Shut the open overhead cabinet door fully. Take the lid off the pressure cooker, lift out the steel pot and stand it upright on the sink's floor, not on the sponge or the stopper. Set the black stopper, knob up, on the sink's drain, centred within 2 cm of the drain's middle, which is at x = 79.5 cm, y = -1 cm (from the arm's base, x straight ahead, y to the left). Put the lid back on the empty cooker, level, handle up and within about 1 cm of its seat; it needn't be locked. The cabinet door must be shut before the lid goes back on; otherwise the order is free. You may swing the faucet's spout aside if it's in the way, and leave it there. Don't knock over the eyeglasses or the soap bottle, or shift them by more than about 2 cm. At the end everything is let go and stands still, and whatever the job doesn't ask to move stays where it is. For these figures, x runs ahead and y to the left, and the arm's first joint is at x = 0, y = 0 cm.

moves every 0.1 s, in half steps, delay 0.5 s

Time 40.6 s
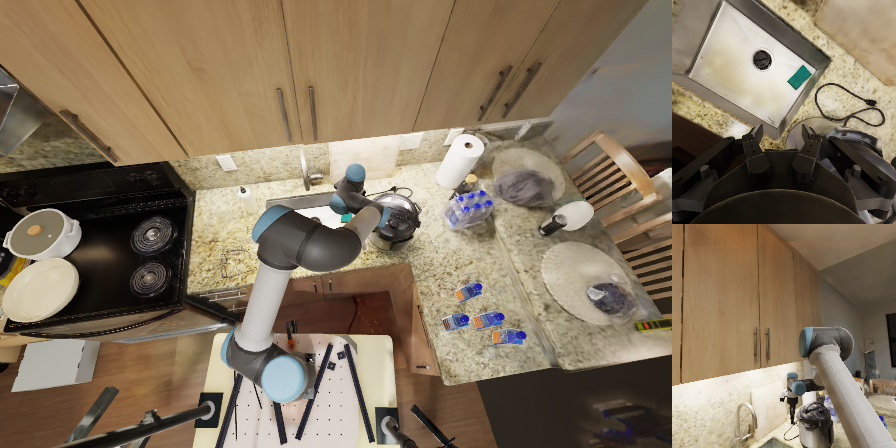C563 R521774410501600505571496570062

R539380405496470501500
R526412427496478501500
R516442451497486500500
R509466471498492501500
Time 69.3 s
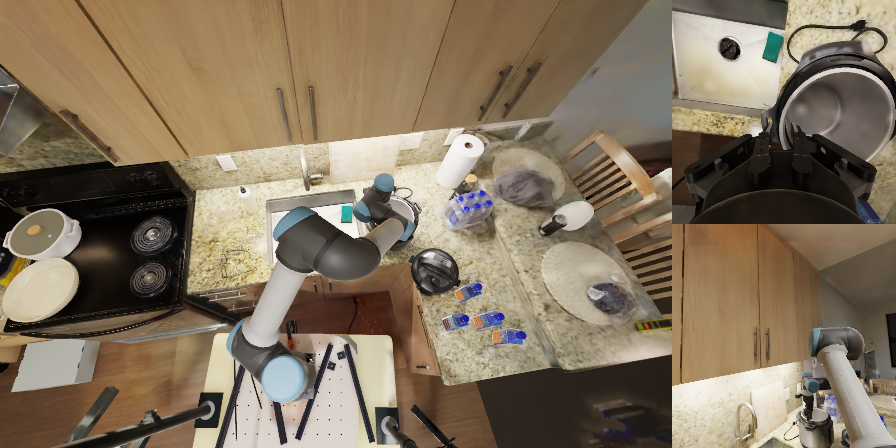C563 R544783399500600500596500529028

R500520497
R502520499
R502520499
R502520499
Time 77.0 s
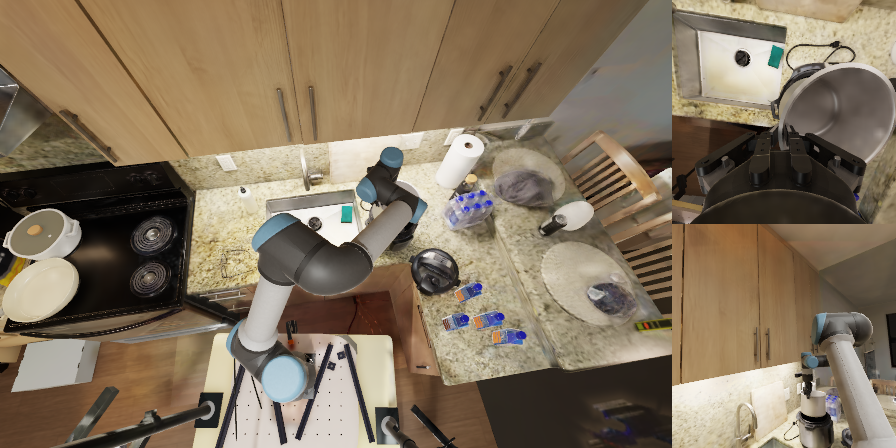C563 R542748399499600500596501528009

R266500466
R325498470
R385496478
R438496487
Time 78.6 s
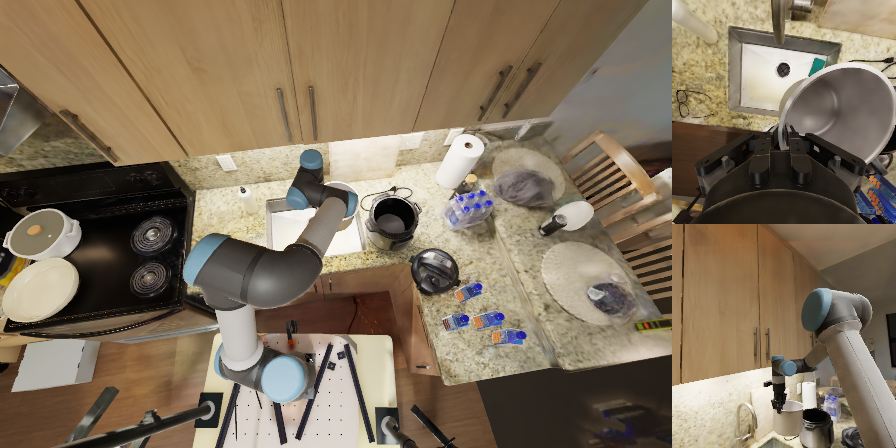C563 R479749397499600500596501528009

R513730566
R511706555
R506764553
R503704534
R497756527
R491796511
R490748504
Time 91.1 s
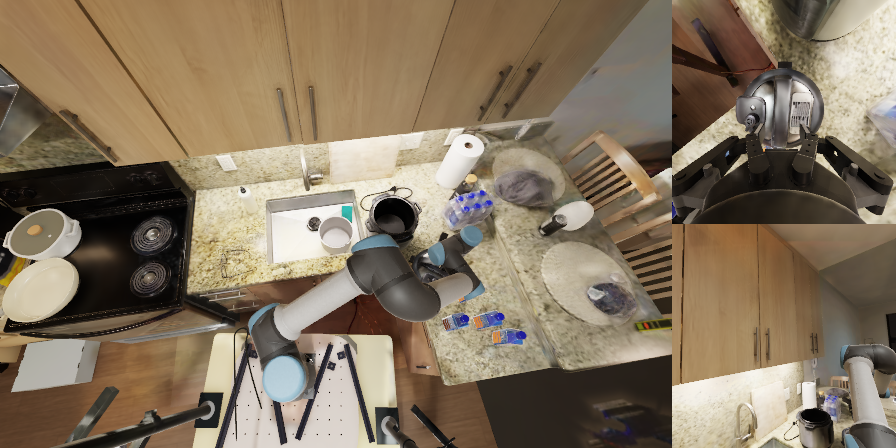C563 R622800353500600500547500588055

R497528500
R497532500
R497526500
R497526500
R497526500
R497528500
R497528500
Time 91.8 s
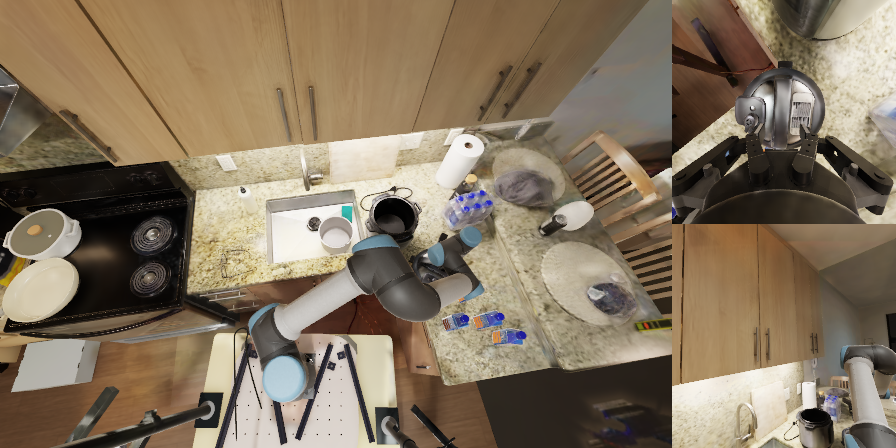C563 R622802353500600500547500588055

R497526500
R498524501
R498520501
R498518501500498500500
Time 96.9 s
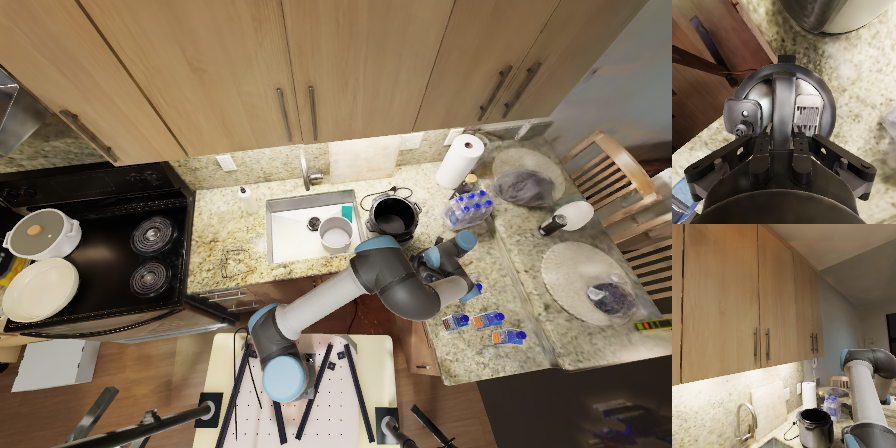C563 R620809353500600499546501589028

hold
hold
hold
hold
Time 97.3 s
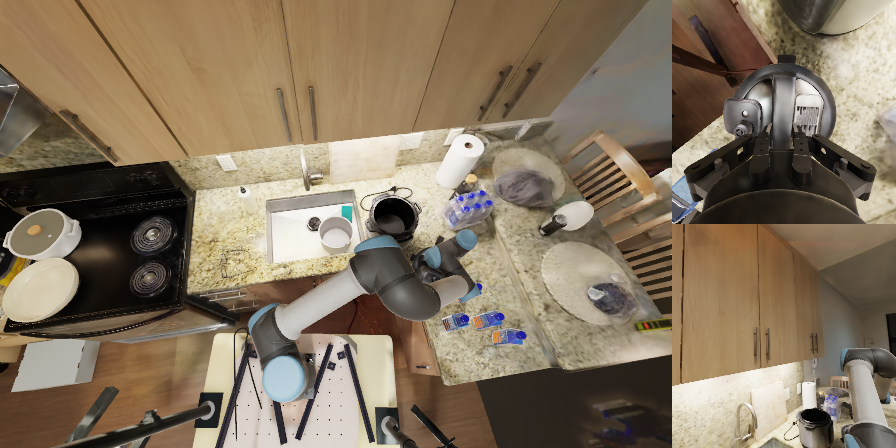C563 R621807353500600500546500589028

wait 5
R504474502
R511398504
R515300505
R512208505
R508244503
R497230497
R490276495
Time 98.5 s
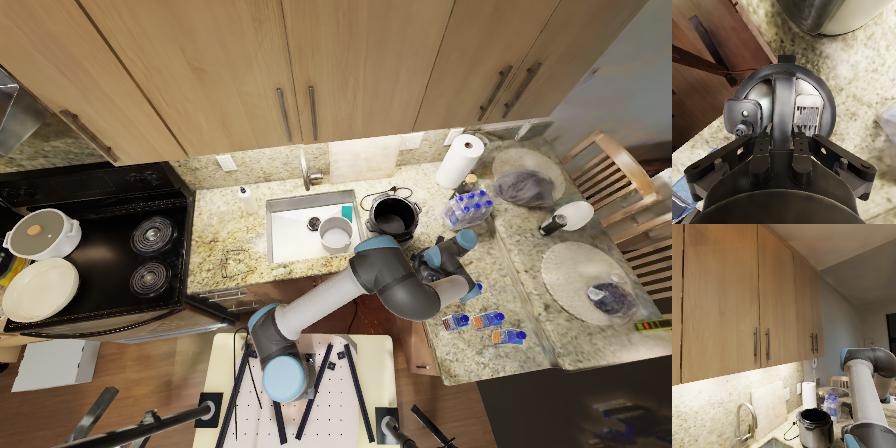C563 R621806353500600500546501589028

R490334495
R493390495
R497436497
R499464498
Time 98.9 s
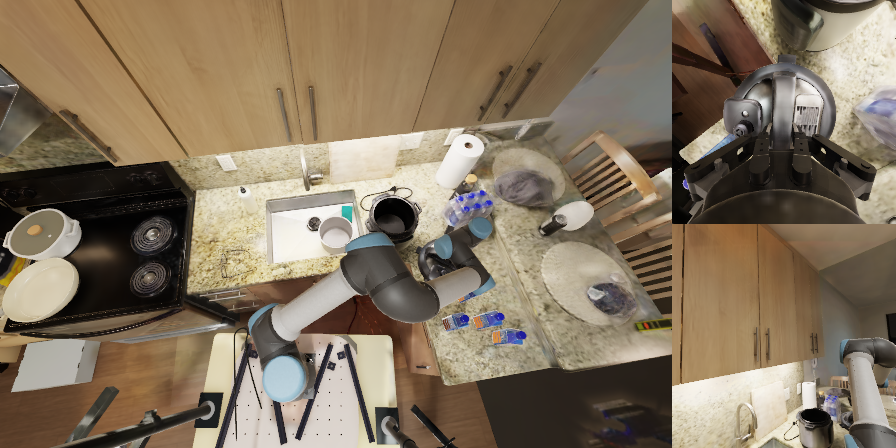C563 R622777353499600499546501589028

R502478499
R503484500
R503488500
R503492500
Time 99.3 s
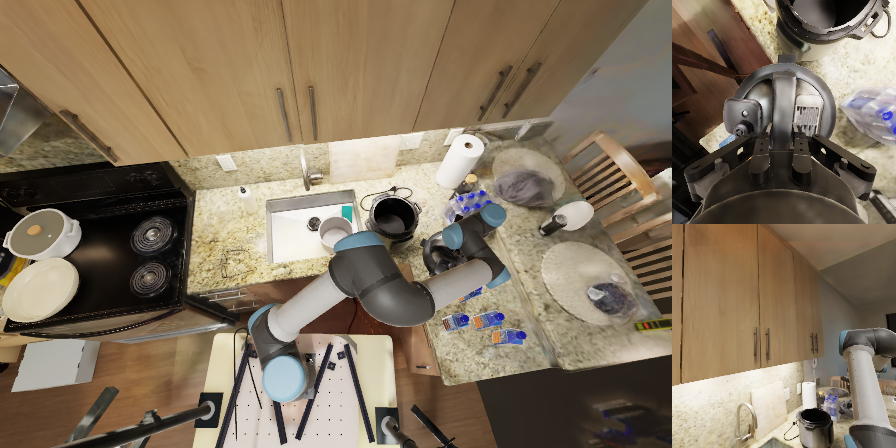C563 R621759353499600499546501589028

R503496500
hold
hold
hold
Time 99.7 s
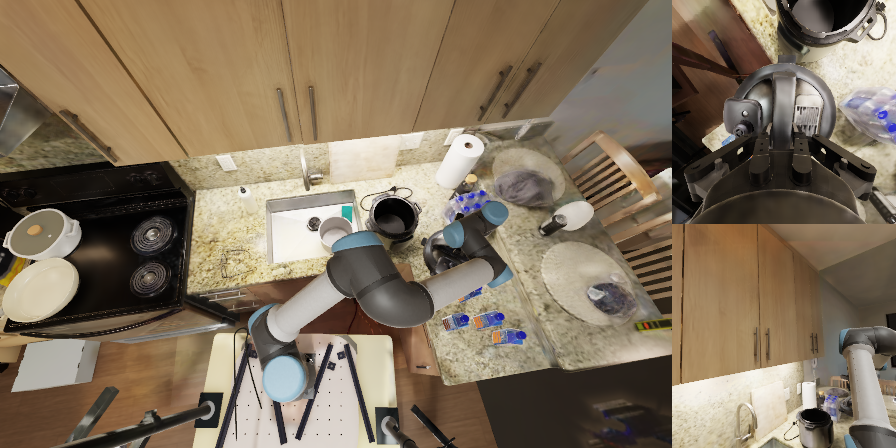C563 R621757353500600500546501589028

R500504500
R500504500
R500504500
R500504500
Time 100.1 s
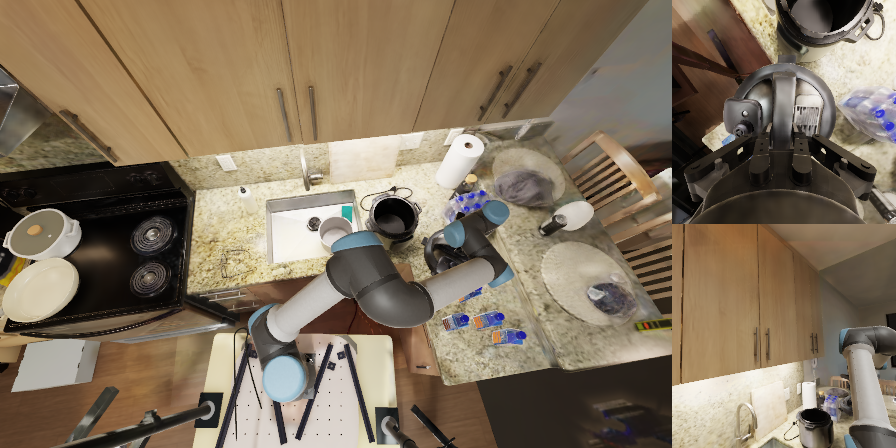C563 R621756353500600500546500589028

R500504500
R498504501
R478504527500490503490
R424506596498462501490
R345508684498426501490
R354508673498432501490
R287510727500406500490
R330510673500426500490
R277510701500408500490
R324510651498430501490
R295512658498422501490
R316512632498432501490
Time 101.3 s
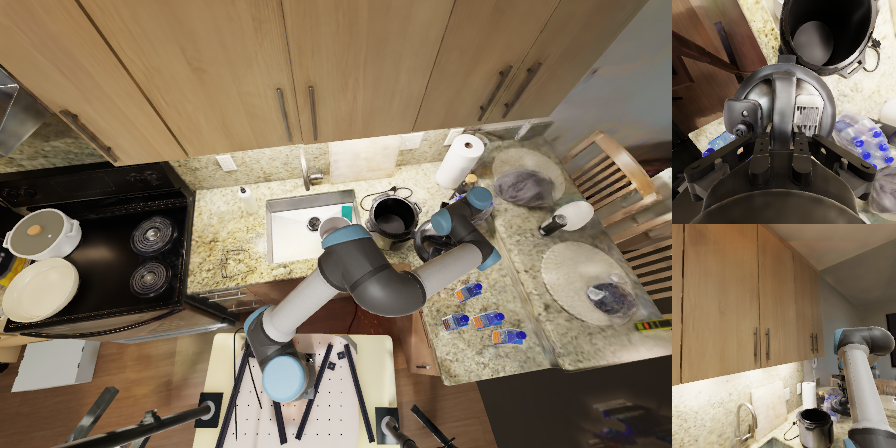C563 R606756371500600500522500597028

R359510597498448501490
R404508563498466501490
R445506535498482501490
R470506518500490500490
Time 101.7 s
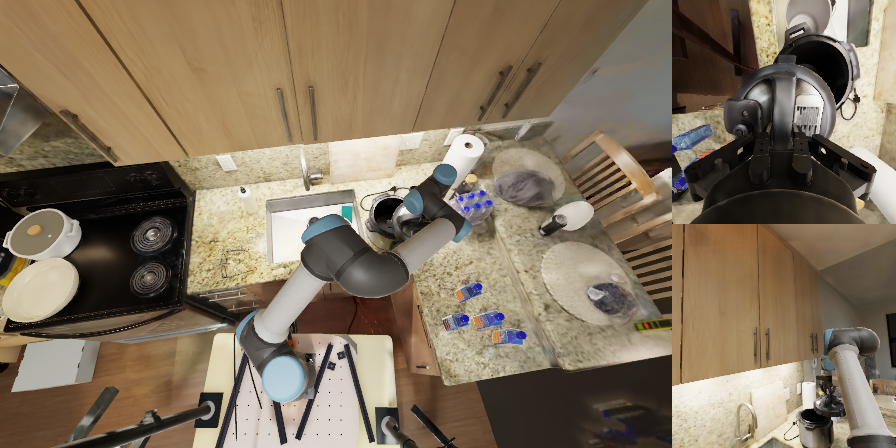C563 R584756393500600500489500599028

R484506509
R488506505
R491506502
R494506500
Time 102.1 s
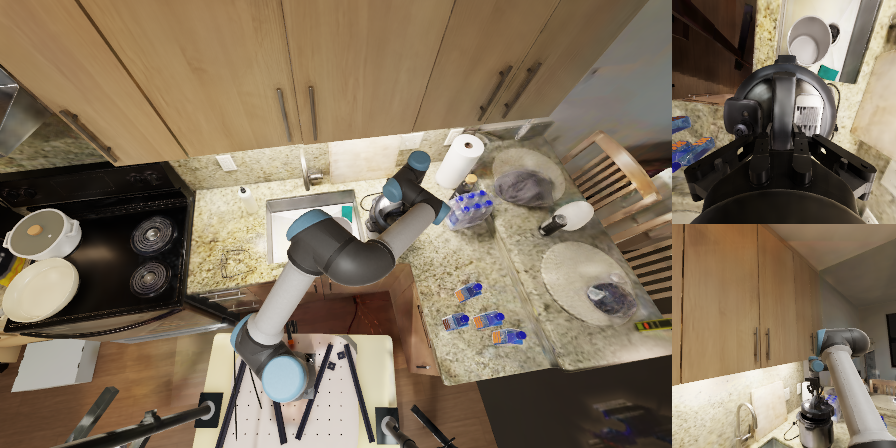C563 R568757404500600500469500595028

R499504498
hold
hold
hold
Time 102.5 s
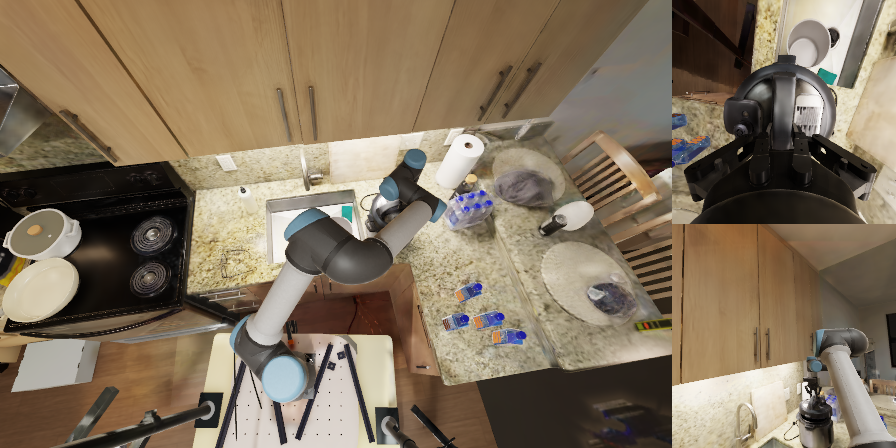C563 R566757405500600500467500594028

hold
R502506499
R502514499
R502518499
R503522497
R503522497500502500490
R504520499
R504518499
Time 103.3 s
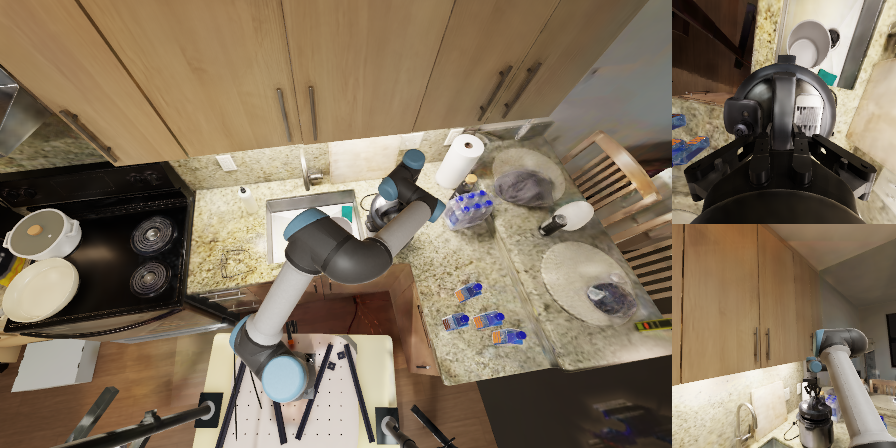C563 R566758405500600500466500594028

R504516499
R504516499
R503514497
R503512497
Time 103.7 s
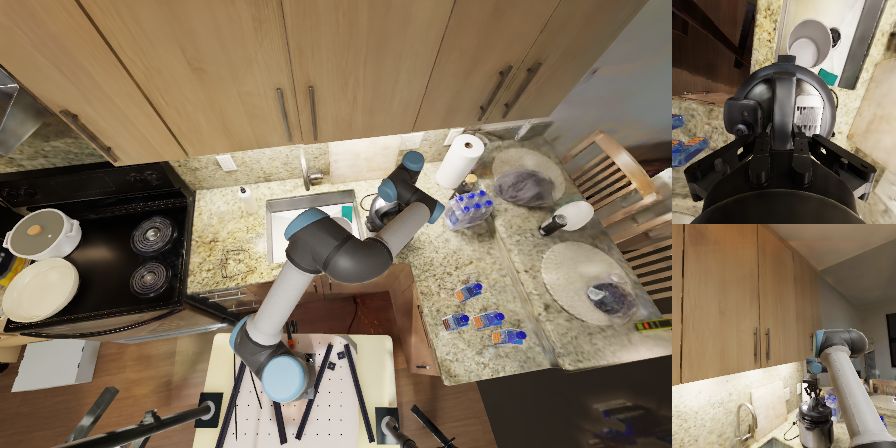C563 R566761405500600500467500594028

R503512497
R503510497
R503510497
R503510497
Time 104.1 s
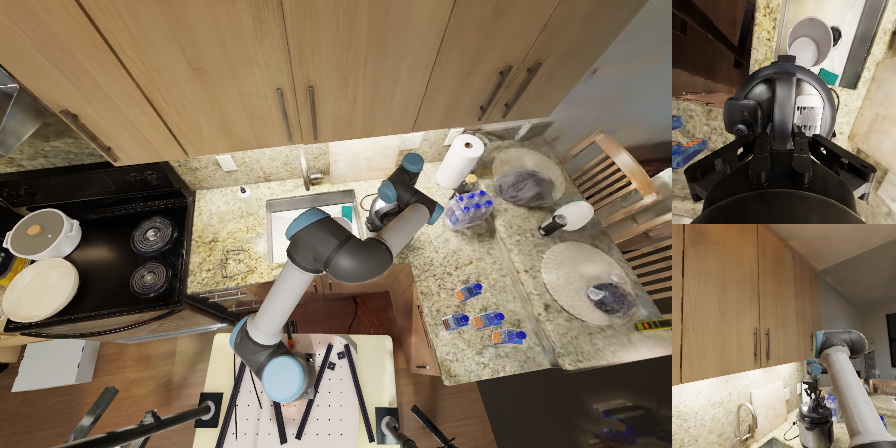C563 R566763405500600500467500594028

R502512499
R502514499
R500514497
R500514497
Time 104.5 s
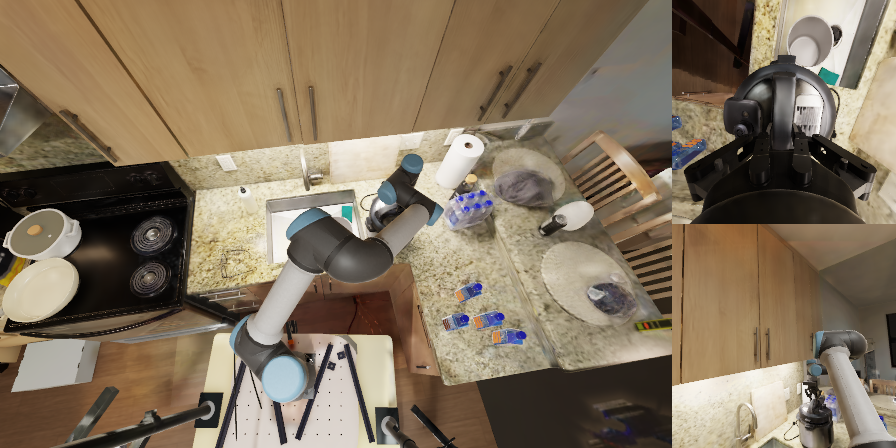C563 R566763405501600500467500594028

R500512497
R502510499
R502510499
R502508499
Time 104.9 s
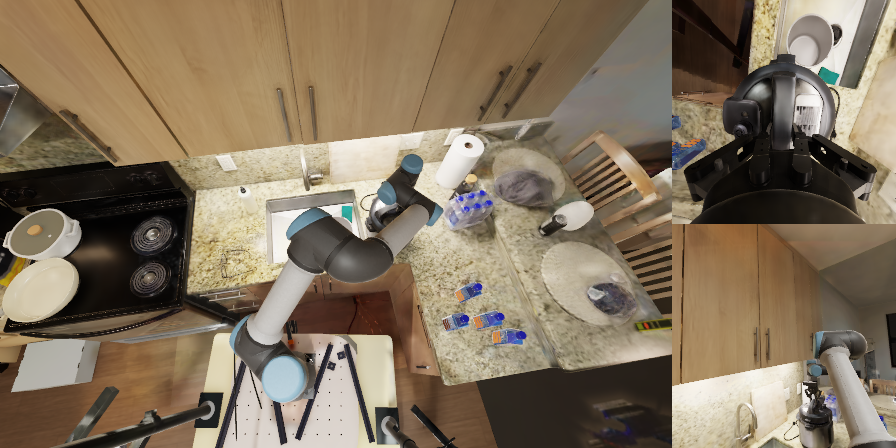C563 R566764405501600500467500594028

R502506499
R502504499
hold
hold
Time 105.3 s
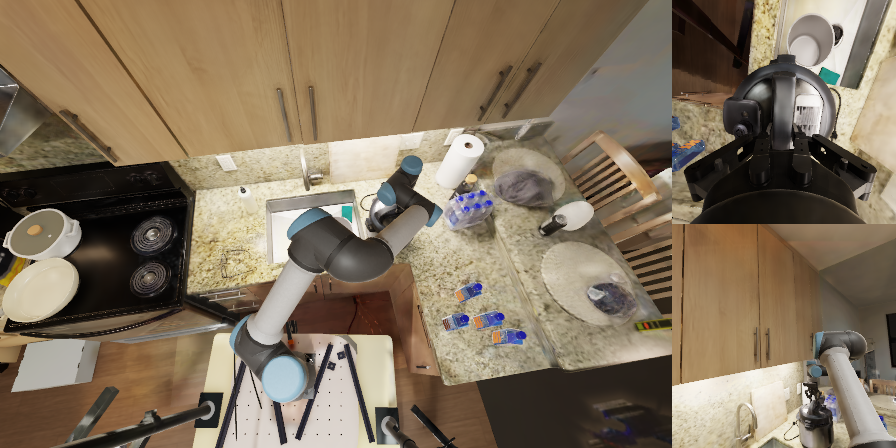C563 R566766405500600500467500594028

hold
R502500499498502501532
R502500499498500501532
R502500499498500501532
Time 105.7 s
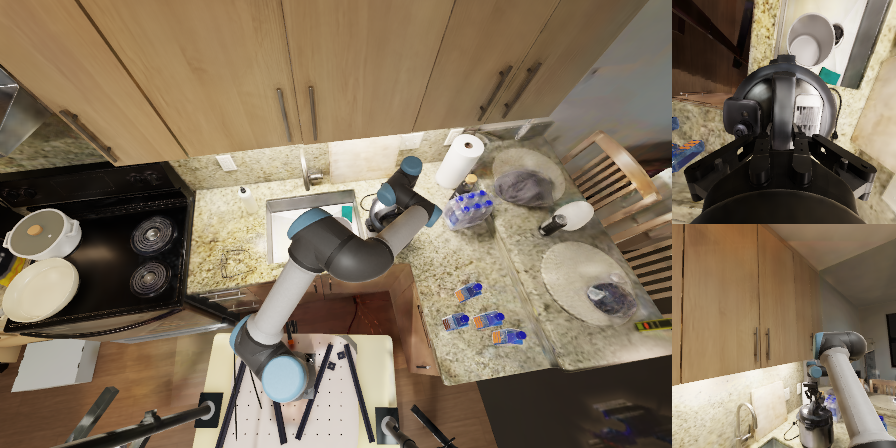C563 R566766405500600500467500594028

R502500499500500500533
R500498500500500500525
R500500500500500500511
hold
hold
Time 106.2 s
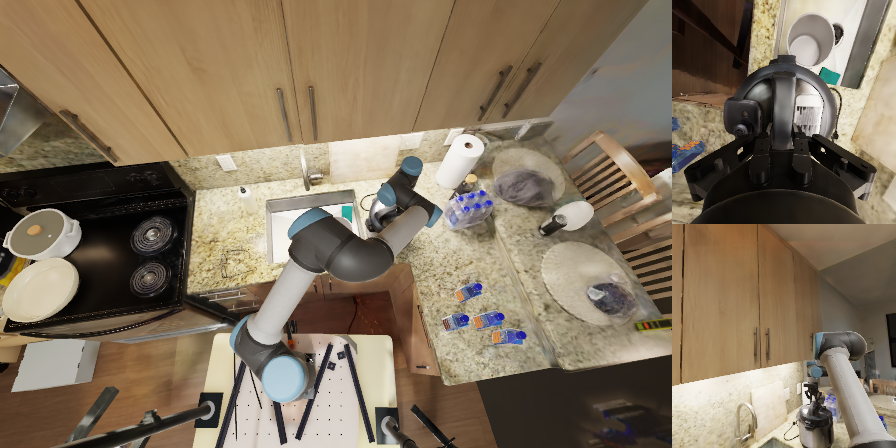C563 R566767405500600499467501595035

hold
hold
hold
hold
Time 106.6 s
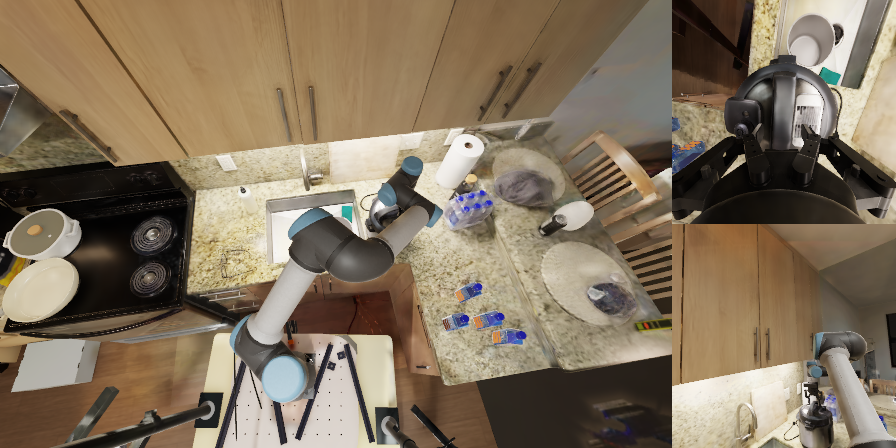C563 R566767405500600499468501595060

hold
R500488500500500500511
R500476500500500500511
R500464500500500500511
R501452502502500499511
R501448502
R501444502502500499514
R501442502502500499514
R501440502502500499514
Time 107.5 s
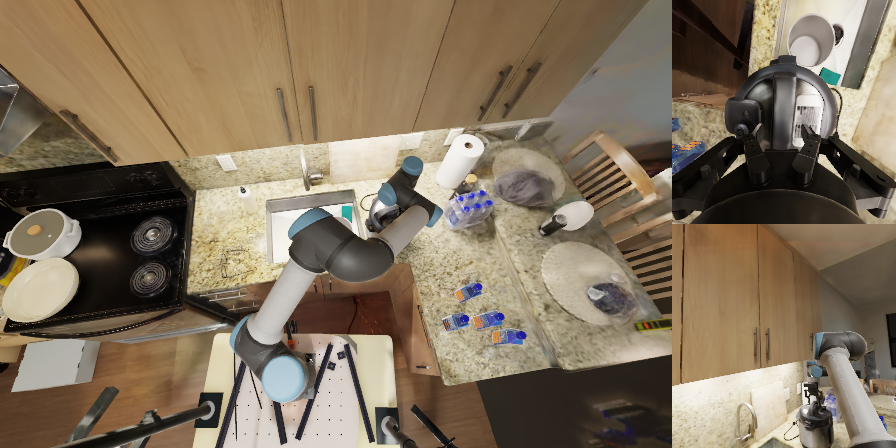C563 R566766405500600499468501595070

R501438502502500499514
R501438502
R501446502
R501458502
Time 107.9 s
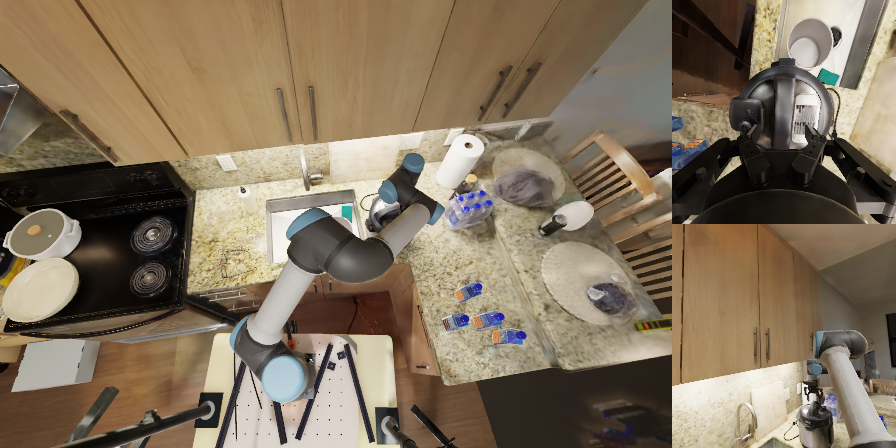C563 R566761405500600499468501595071

R501468502
R501476502
R501482502
R501484502
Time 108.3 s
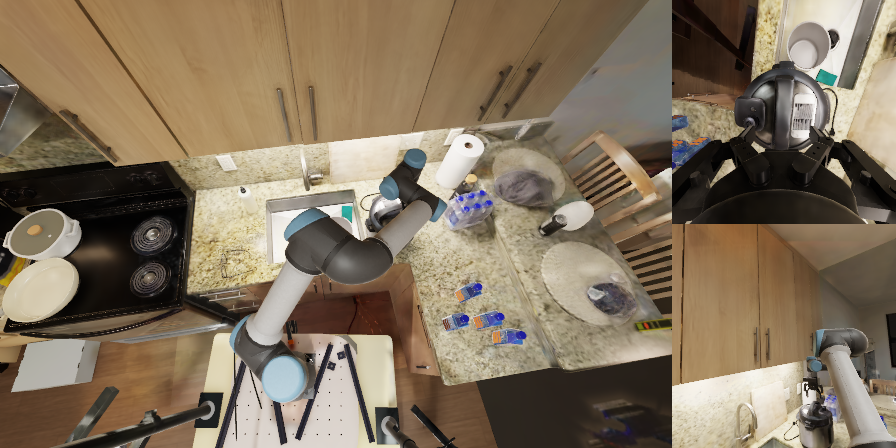C563 R566755405500600499468501595085

R501486502
R501488502
R500490500
R500494500
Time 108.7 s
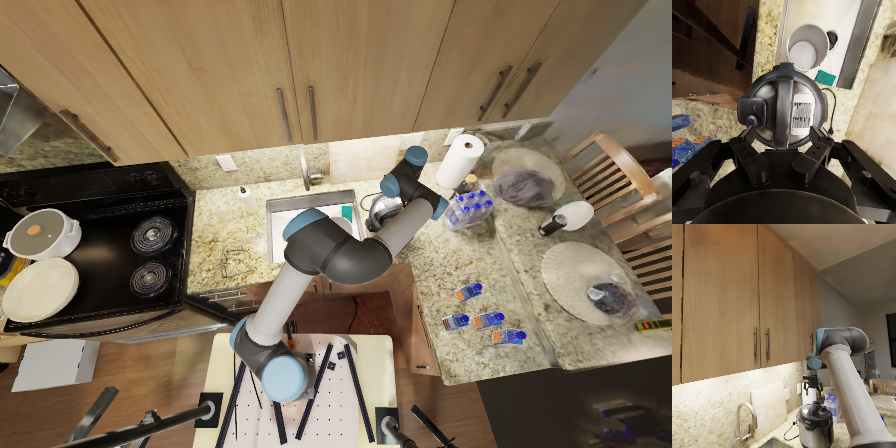C563 R566753405500600499468501595085

hold
hold
hold
R499504498
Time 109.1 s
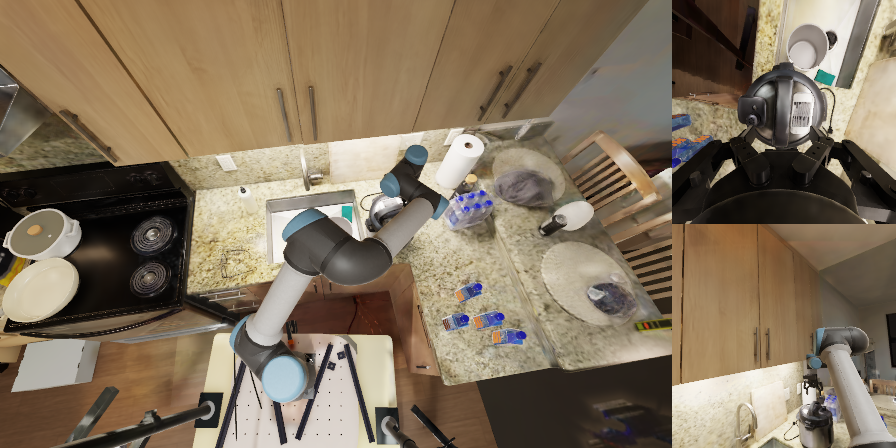C563 R566752405500600500468500595085

R499504498
R499504498
R499504498
R500504500
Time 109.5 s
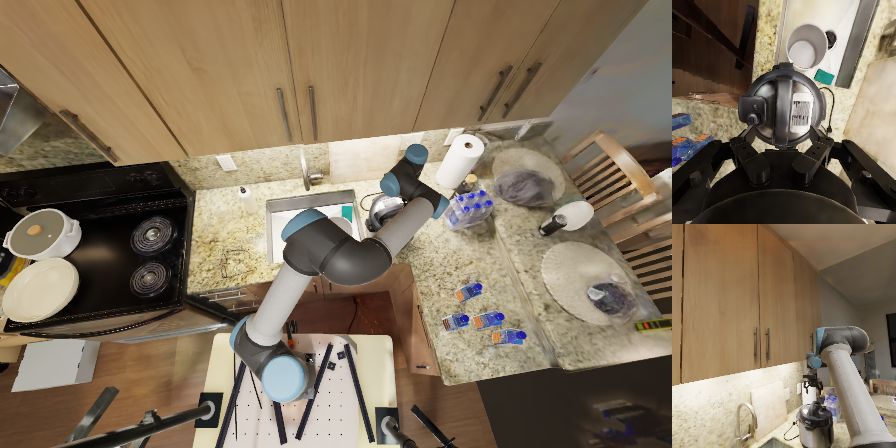C563 R566751405500600500468500595085

hold
hold
hold
hold
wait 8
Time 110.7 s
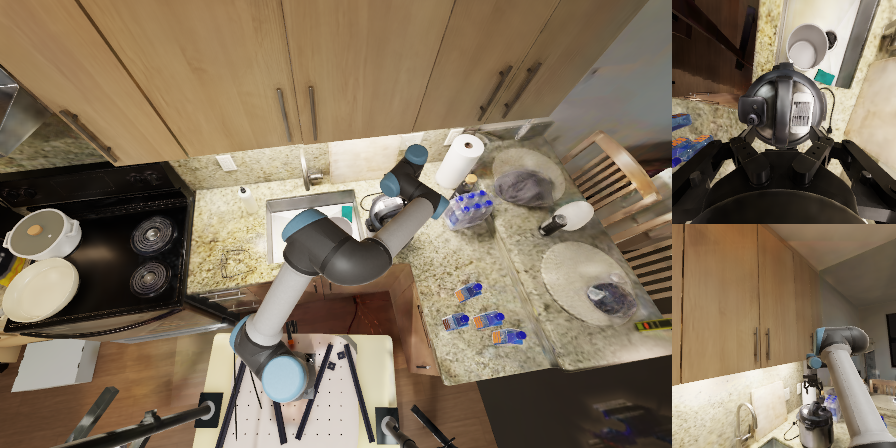C563 R566752405500600500468500595085

done
